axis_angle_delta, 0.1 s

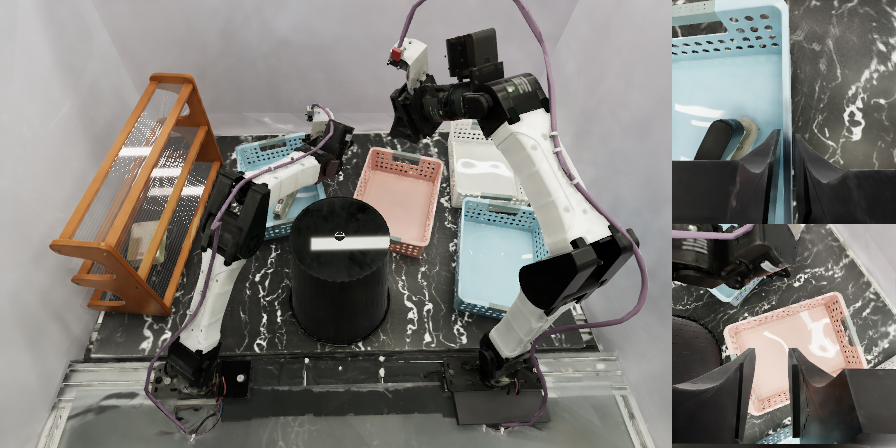R 375 -105 365, 56 62 -55, 79 -61 12, 27. L 542 72 100, 82 24 -52, 22 -97 -10, 7. Camera -199 21 864, 57 0 -82, -2 -100 -1

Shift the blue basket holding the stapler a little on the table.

right position: 0.0 0.0 0.0; gripper: 2.6
left position: -0.1 0.0 -2.1; rotation: -0.99 0.14 -0.01 0.7; gripper: 0.0
